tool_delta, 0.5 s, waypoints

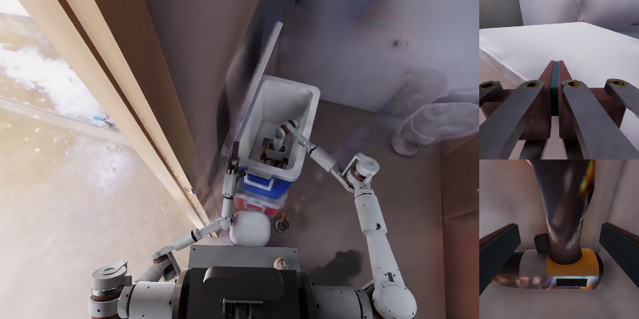R 158 1195 579, 0 100 -1, 97 0 -24, 78. L -28 819 485, 15 -54 83, 17 84 52, 0. Camera 1716, -2 89 46, 100 2 0

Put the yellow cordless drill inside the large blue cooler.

R543495373499500500499 L500500500501500500500
